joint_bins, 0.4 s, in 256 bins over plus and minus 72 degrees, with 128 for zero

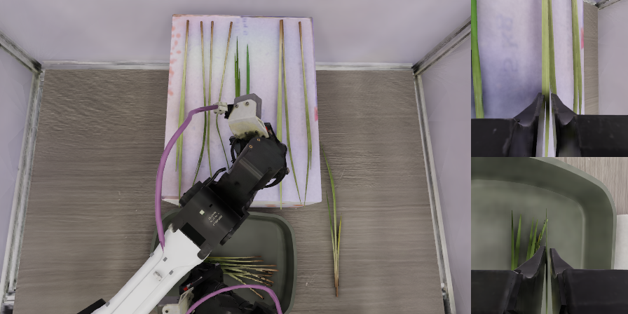R joints 65 95 49 9 1 -38, 197 82 80, 33 73 -60, 87 1 49, 4. L joints -43 126 131 -40 -10 -50, 447 -103 254, 71 -42 -57, -3 -82 57, 6. Camera 298 -5 851, 21 -2 -98, -1 -100 2

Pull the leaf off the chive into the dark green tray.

128 127 130 125 128 128 65 128 126 126 130 127 129 49
